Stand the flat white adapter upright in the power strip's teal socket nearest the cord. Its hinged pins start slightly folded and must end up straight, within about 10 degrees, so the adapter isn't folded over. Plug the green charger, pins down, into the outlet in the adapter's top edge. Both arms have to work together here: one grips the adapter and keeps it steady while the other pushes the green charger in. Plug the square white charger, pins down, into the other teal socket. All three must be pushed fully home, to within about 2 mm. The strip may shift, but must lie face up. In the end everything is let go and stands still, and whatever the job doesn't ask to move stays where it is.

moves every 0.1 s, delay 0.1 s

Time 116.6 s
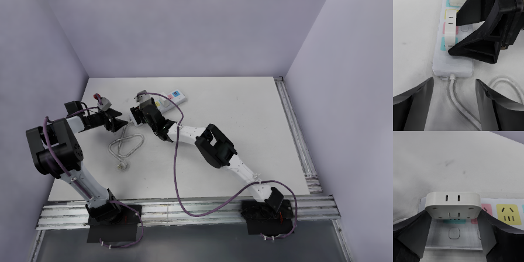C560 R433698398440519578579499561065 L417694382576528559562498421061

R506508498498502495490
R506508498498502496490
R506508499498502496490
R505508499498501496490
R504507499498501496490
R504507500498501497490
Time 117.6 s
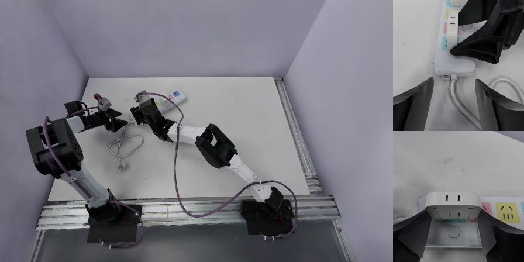C560 R434698397441521578579498561065 L417694382576528559562498421061

R502506501
R501505501
R504520498497500496490
R506535495494500493490
R510550492491500489490
R513563489489500486490
R514563490489500486490
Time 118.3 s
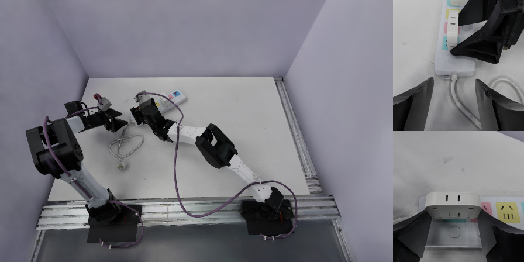C560 R434699397441522578579498561065 L417694382576528559562498421061

R512558491490500488490
R512558491490500488490
R512558491490500488490
R512558491490500488490
R508543494493500492490
R504528497496500495490
R501514499498500499490
R498499502501500503490
R498500502
R498500502
R498502501
R498502501
R498502501
R498502501
R498502501
R498502501
R498502501
R498502501
R498501501
R498501501
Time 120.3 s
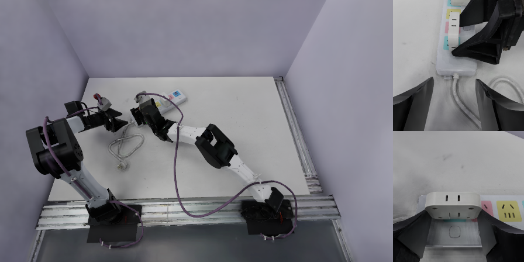C560 R435700397442522578580498560065 L417694382576528559562498421061

R498502501
R498501500
hold
R498501499
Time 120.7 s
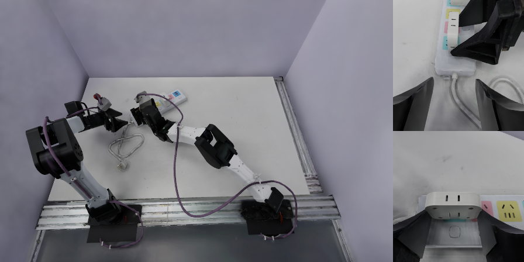C560 R434700397442521578580498560065 L417694382576528559562498421061

hold
hold
R497489501501500503523
R495477502503500506523
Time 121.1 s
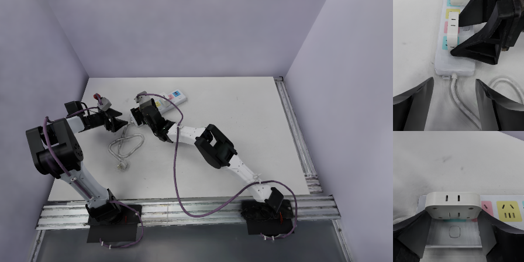C560 R434700397442521579580498560065 L417694382576528559562498421061

R495478502503500505522
R494470503504500507500
R500467496504499506500
R506467489504499506500
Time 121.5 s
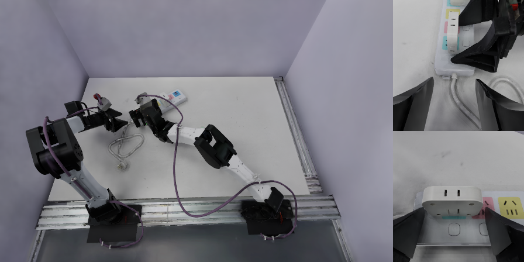C560 R435702397442522579580498560086 L417694382576528559562498421061

R516466480502500506500
R524464472499500503500
R526465473491502502500
R525464476485503502500
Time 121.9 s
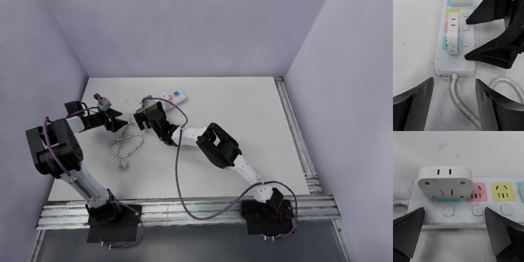C560 R442702392443524579581500559086 L417694382576528559562498421061

R524464482480505503500
R525459487479506504500
R525450491479508507500
R526448493479509508500
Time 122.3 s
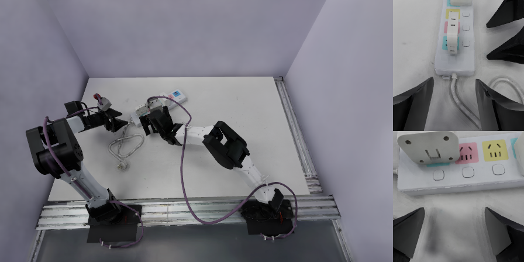C560 R450707385450546574584506553086 L417694382576528559562498421061

R526449495479510508500
R524449495479510508500
R521447495480511509500
R521445493480511510500
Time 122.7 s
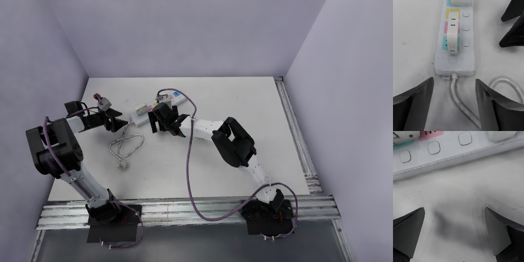C560 R462707383462565565591514539086 L417694382576528559562498421061

R521445493481513510500
R522445493481513510500
R522446493482514510500
R522448492482515509500
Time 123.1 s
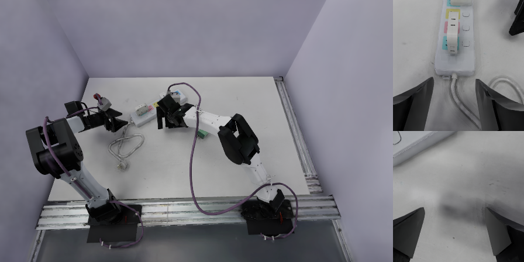C560 R472706380472580553596520522086 L417694382576528559562498421061

R523450492482516508500
R522451492483516508500
R523456491482516507469
R526464489481517506469
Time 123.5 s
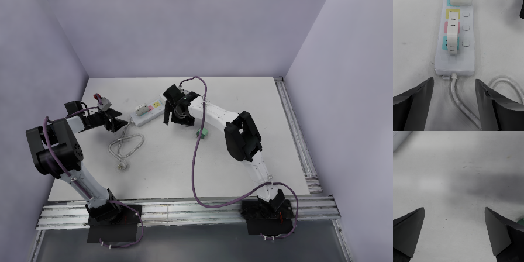C560 R481701379480589541598522501082 L417694382576528559562498421061

R526468489481517505478
R526475489481518504500
R527479488480518502500
R527480487480518502500
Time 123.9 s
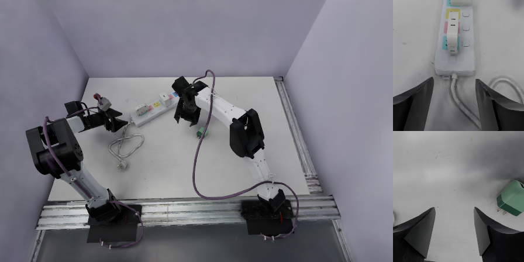C560 R490698377486596526596519479056 L417694382576528559562498421061

R527480487481519502500
R528480486481519502500
R526483487483518502500
R521486488487515502500
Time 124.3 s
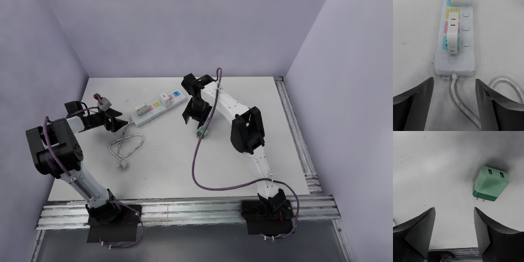C560 R500698374493599508590510458056 L417694382576528559562498421061

R517488489490512502500
R512489490492510503500
R506487492495507504500
R504486495497506504500
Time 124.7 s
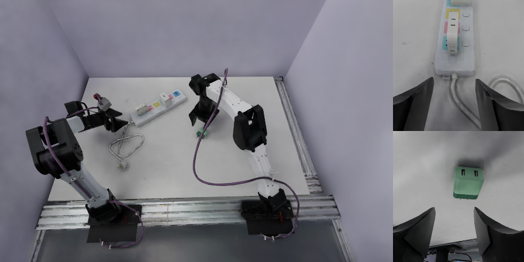C560 R507700372497600497585501447056 L417694382576528559562498421061

R503485496498505504500
R503485496498504504500
R504486496498504504500
R505486496498504504500
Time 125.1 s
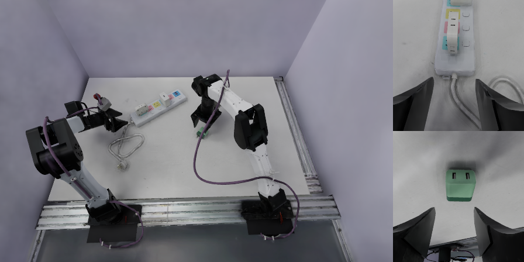C560 R509702371497600493583498444056 L417694382576528559562498421061

R505486496499505504500
R502484498500504504500
R498481500502503505500
R495477502504502506500
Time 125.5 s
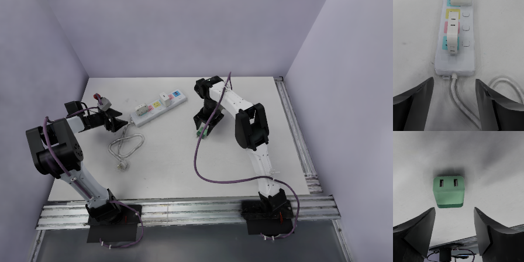C560 R512704369499599488581494441056 L417694382576528559562498421061

R494477502504501506500
R494476502504501506500
R494475503504501506500
R494476504504501506500
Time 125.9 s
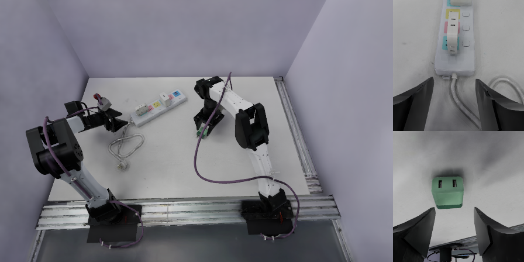C560 R512704369499599488581494441056 L417694382576528559562498421061

R495478504504501505500
R497482504504501504500
R499489503503500502500
R500497502
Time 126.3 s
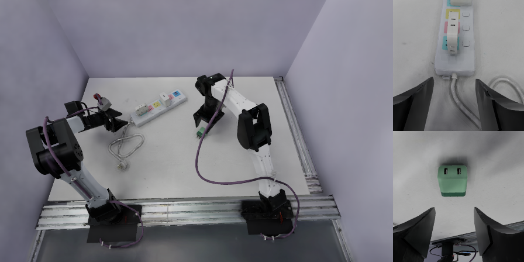C560 R511699370494599491580499440056 L417694382576528559562498421061

R500502501
R500504501
R500504501
R500504501
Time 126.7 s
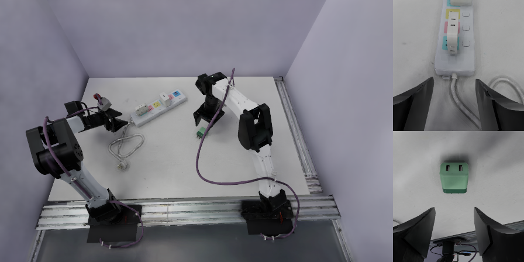C560 R511697370493599492580501440056 L417694382576528559562498421061

R500504500
R500504499
R500505499
R500505499
R500504499
R500504499
R500504499
R500504499
R500504499
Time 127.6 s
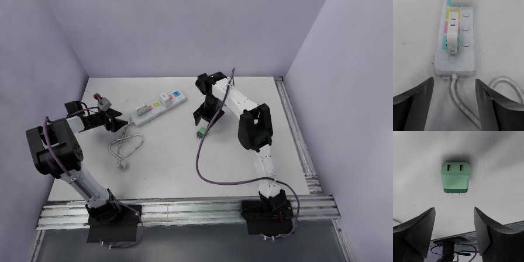C560 R510697370493600493580501440056 L417694382576528559562498421061

R500502499
hold
hold
hold
R497513500 L510504508502500497482
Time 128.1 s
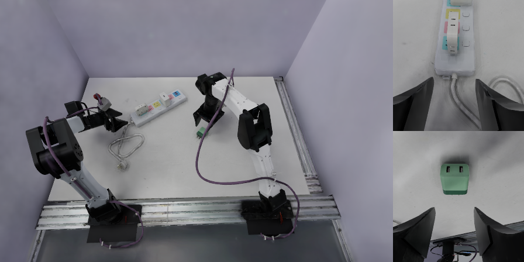C560 R510698370494599492580500440056 L417694382576528559562498421061

R495524501 L519507516504501495482
R496524501 L517507515504501495487
R498528501 L521510517504501493500
R498525501 L517510517504501493500
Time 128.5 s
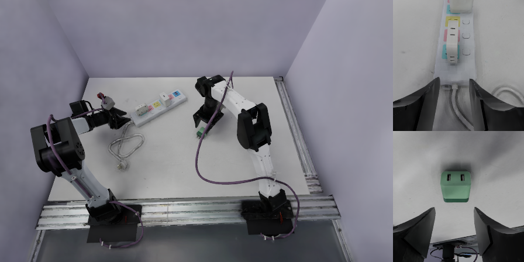C560 R510703370494599492580500440056 L422694385577524559561499421043

R498523500 L516509516504500493500
R498522500 L515508515504501493500
R498519500 L514505511504501494500
R498514500 L510503508503501496500
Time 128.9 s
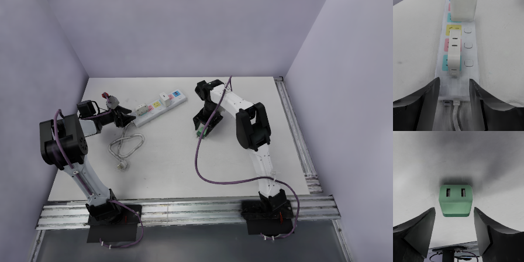C560 R510709371494599492580500440056 L426697390578518560561499421043

R499510500 L507504505502500496500
R499506499 L507505504501500497500
R500506498 L508508504501501496500
R500505497 L509511503500501496500
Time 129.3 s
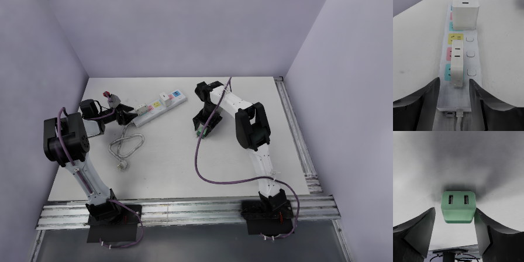C560 R510710371493600493580501440056 L428696393579514560561500420043

R500505496 L509511504500501496500
R500504497 L507509502
R500503498 L505506501
L502505500
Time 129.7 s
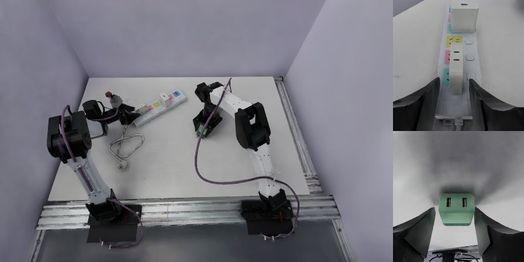C560 R510711371494599492580501440056 L430697394580511559560499420043

L501506499
L501507499
L501507498
L501507498
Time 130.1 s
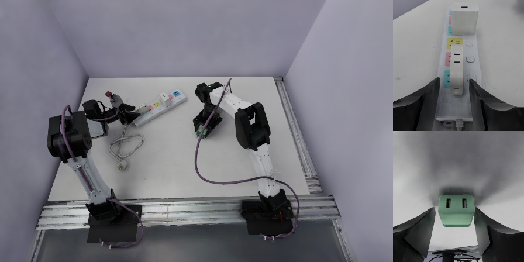C560 R510712371494599492580500440056 L430697394580511559560499420043

L501506498
L501504499
hold
hold
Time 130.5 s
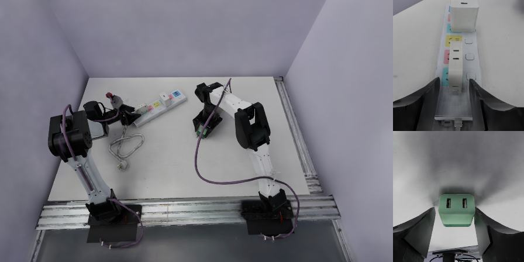C560 R510712371494599492580500440056 L430698394580511559560498420043

hold
hold
R500500500500501500460 L500500499500500500460
R500500500500501500460 L500500499500500500460
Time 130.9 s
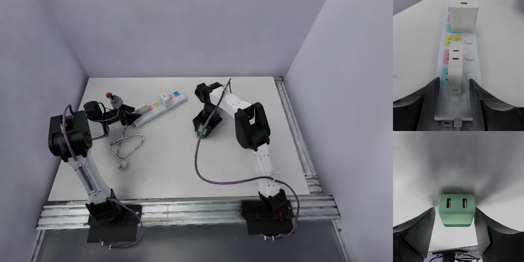C560 R510712371494599492580500440050 L430698394580511559560498420036

R500500500500501500460 L500500500500500500471
R500499500500500500460 L500500500500499500485
R500499500500500500460 L500500500500499500485
R500500500500500500460 L500500500500499500485
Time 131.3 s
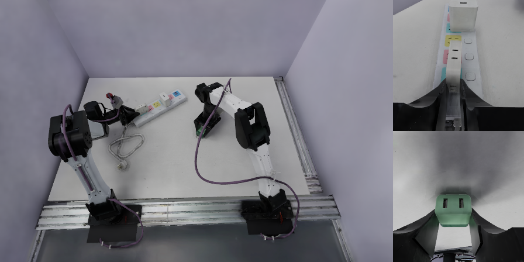C560 R510712371494599492580500439041 L431699394580510559560498420016

hold
hold
hold
hold
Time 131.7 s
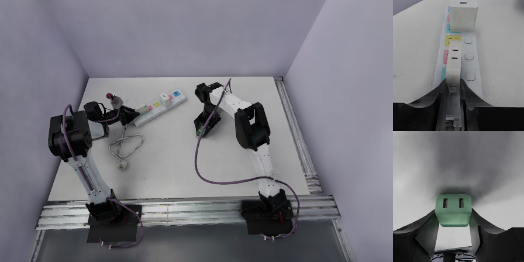C560 R510712371494599492580500439041 L431699394580510559560498420016

R499490500
R497481501
R494465502505495501490
R490450505510491503490
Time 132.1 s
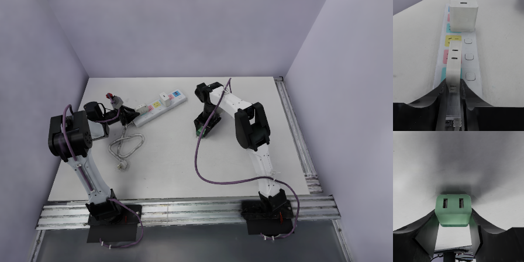C560 R510710371494599492580500439041 L431699394580510559560498420016

R488442504515486504490
R488432505519482504490
R485428508524480505490
R482429510527479505490
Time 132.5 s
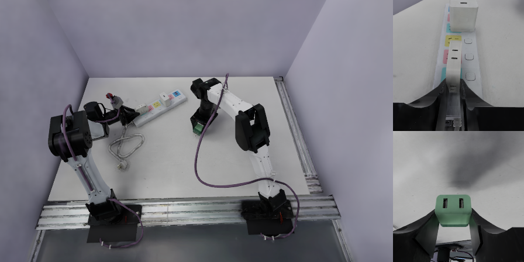C560 R505701370491600498585507448041 L431699394580510559560498420016

R477440508527479505490
R471449510528479504490
R464456512529480504490
R460458513531480505490
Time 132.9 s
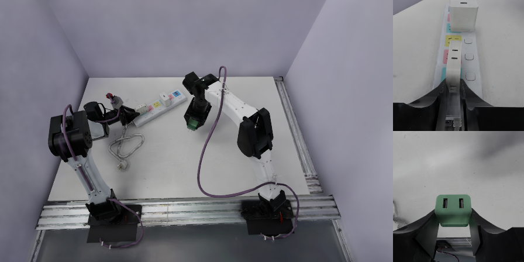C560 R498690368487598513593517467041 L431699394580510559560498420016

R458456515532481506490
R458453517533482507490
R459454517534483506490
R459457516534484505490
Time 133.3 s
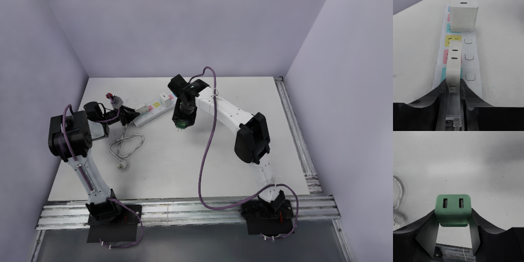C560 R484685368479593530596525490041 L431699394580510559560498420016

R458457516534485505490
R457454516534485506490
R457451518535486507490
R457449519536487507490
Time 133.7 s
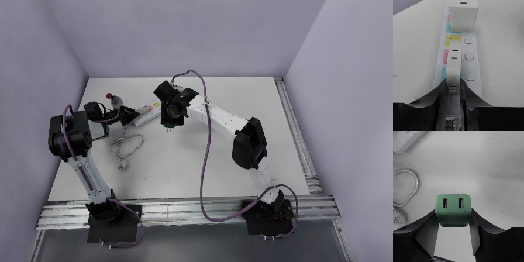C560 R471682367471584545596526513041 L431699394580510559560498420016

R458447521537488508490
R457444522538489508490
R460446528538490509490
R462445534538491509490
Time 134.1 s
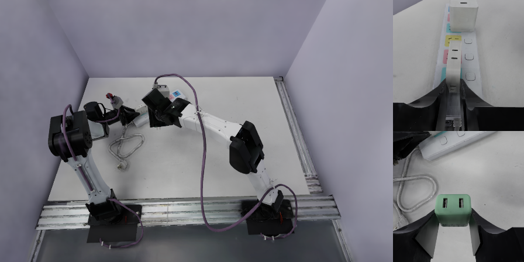C560 R459679367461571559592523533041 L431699394580510559560498420016

R465449543538493509490
R467453549538494509490
R468463552538495508490
R470473552537496507490
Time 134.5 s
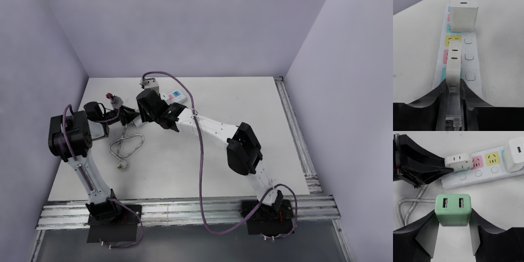C560 R449671375451550571586517548041 L431699394580510559560498420016

R474480551537497507490
R477481549536498509490
R484475538530500509490
R490475535524502509490
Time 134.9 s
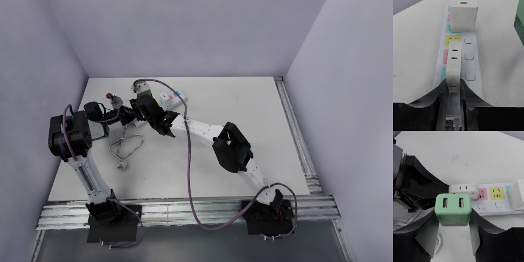C560 R440677385444531577582504558041 L431699394580510559560498420016

R494474531519503509490
R496475530516503509490
R497478528514504508490
R498474525513503508490
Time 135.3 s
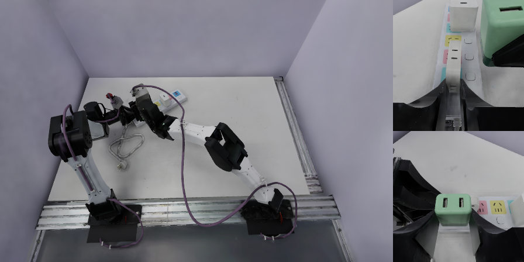C560 R437682389443523579581499559041 L431699394580510559560498420016

R497467523512503509490
R497464521511503510490
R497464521511503510490
R498467521510503509490
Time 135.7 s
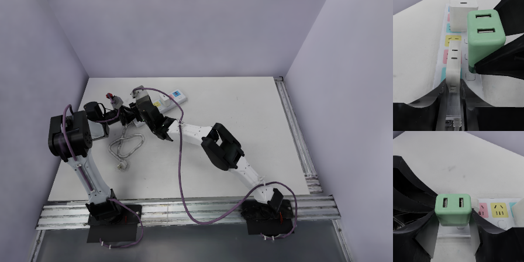C560 R435685391443521579581498559041 L431699394580510559560498420016

R499471521509503508490
R500471520509503507490
R501468518509503507490
R501466516509503507490
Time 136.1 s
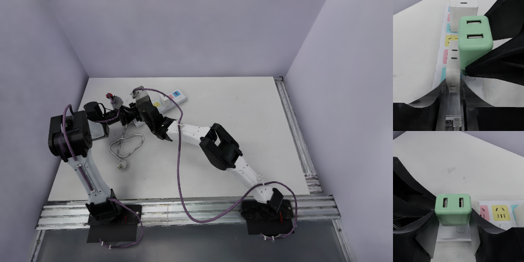C560 R435686393443520580581498559041 L431699394580510560560498420016

R501466516509503507490
R501466516509503507490
R501466516509503507490
R502466516508503507490
R502469514508503507490
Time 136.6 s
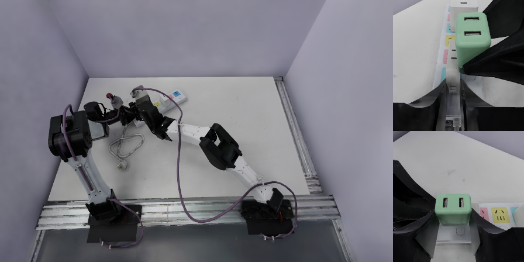C560 R434685394443518580581498559041 L431699394580510560560498420016

R503476510506502506490
R502486505504501504490
R500493500
R499497498
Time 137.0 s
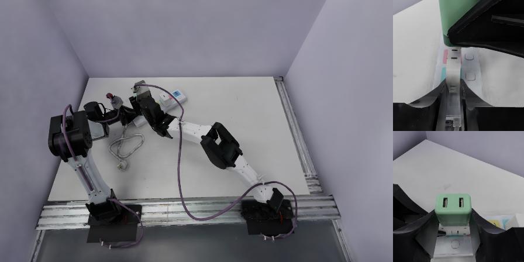C560 R435678398444509582582499557041 L431699394580510560560498420016

R500500498
R500501498
R500501497
R500501497
R500502498
R500501498
hold
R500501498
R501501499
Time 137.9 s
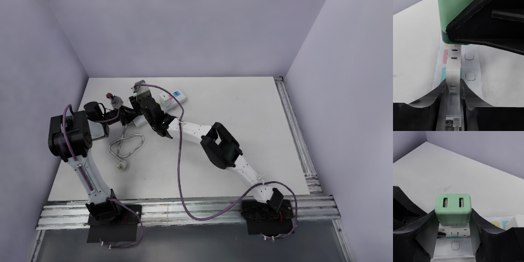C560 R435678398444509582582499557041 L431699394580510560560498420016

hold
hold
R500497499
R499496499
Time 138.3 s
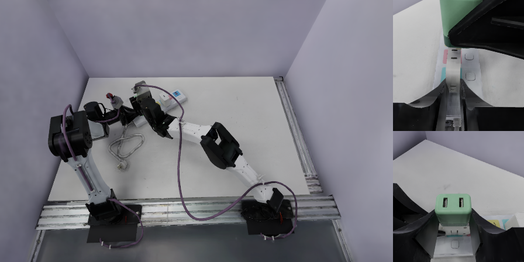C560 R435679397444509582582498557041 L431699394580510560560498420016

R500496500
R498498500499500499490
R495500500
R493500500
R493499502500500501490
R493504502
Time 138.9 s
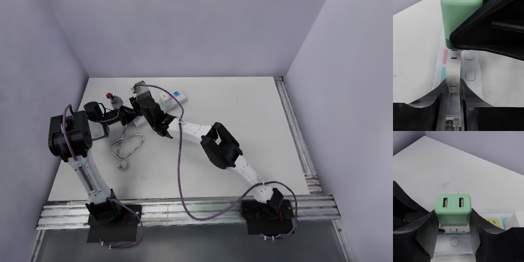C560 R435679397444511582582498557041 L431699394580510560560498420016

R494510502
R495512501
R495512502
R495512501
R495512501
R495513501
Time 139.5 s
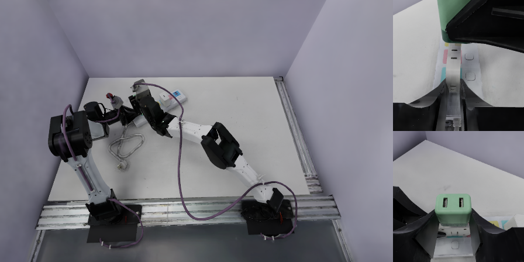C560 R435677398444510582582498557041 L431699394580510560560498420016

R495513501
R497513500
R498509499
R499502499
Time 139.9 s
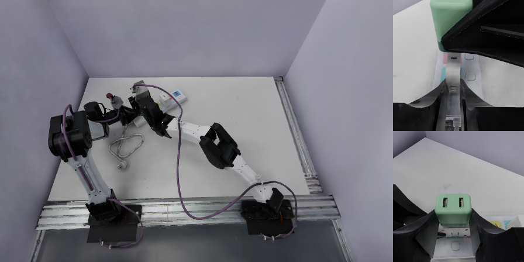C560 R434681398444511582582498557041 L431699394580510560560498420016

R499497499
R499496499
R499496499
R500496500
R500497500
R500497500
R500497501
R500497501
R500497500
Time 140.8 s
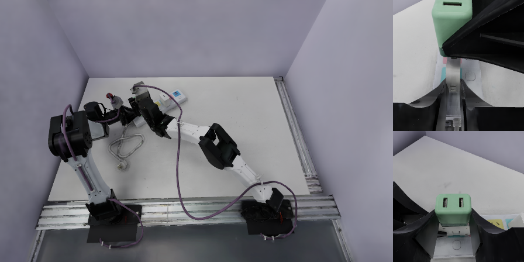C560 R434681398444511582583498556041 L431699394580510560560498420016

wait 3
R501500500501500498490
R501500501503499496490
R500500501502500497490
R500500500501500499490
hold
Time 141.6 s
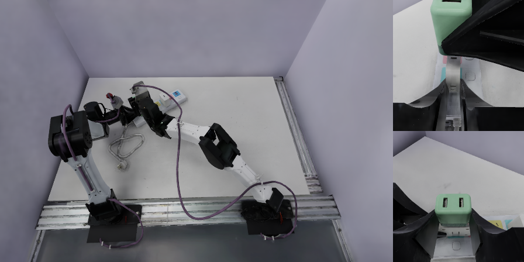C560 R434681398444511582582498556041 L431699394580510560560498420016

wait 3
R500503500
R500507500499500499490
R500510500
R500512500
R500512500
R500512500
R500512500
R500512500
R500511500
R500510499
R500506499
